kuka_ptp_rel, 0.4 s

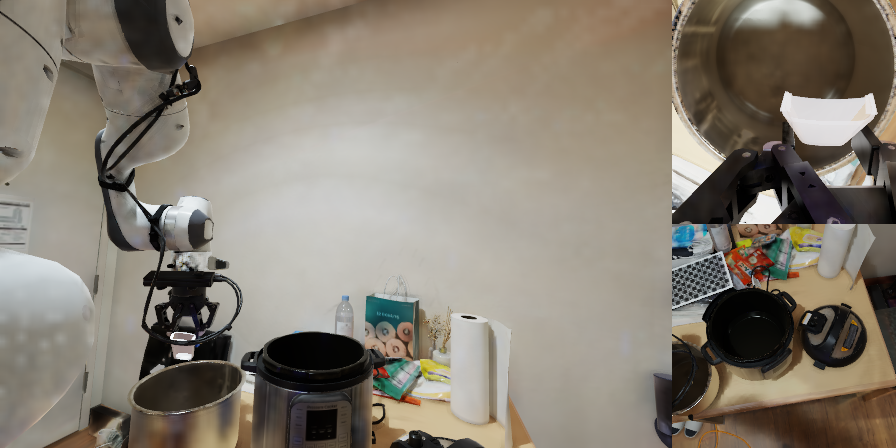R joints 20 7 11 -128 -3 136 2, 460 278 237, 0 -1 -100, -53 85 -1, 47. Camera -31 -299 487, 92 38 8, 37 -93 4

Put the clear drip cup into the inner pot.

PTP_REL {A1 0.11, A2 2.86, A3 -0.10, A4 -0.80, A5 -1.03, A6 3.62, A7 0.84}
GRIP(10.3)
